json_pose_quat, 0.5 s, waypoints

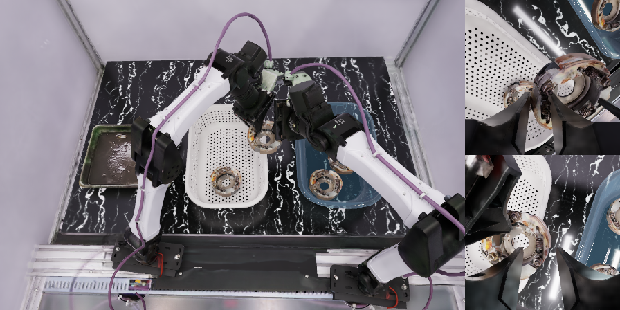R 331 -36 230, 64 40 -66, 38 -91 -18, 41. L 350 36 195, 10 -42 -90, -58 -76 29, 25. Camera -161 -2 973, 47 10 -88, 13 -99 -4
{"right": {"position": [0.331, -0.036, 0.230], "rotation": [0.160, -0.900, -0.144, -0.379], "gripper": 0.041}, "left": {"position": [0.350, 0.036, 0.195], "rotation": [0.191, 0.931, -0.291, 0.112], "gripper": 0.025}}

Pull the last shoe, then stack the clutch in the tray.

{"right": {"position": [0.330, -0.038, 0.231], "rotation": [0.159, -0.901, -0.142, -0.377]}, "left": {"position": [0.348, 0.036, 0.195], "rotation": [0.191, 0.932, -0.288, 0.113], "gripper": 0.000}}
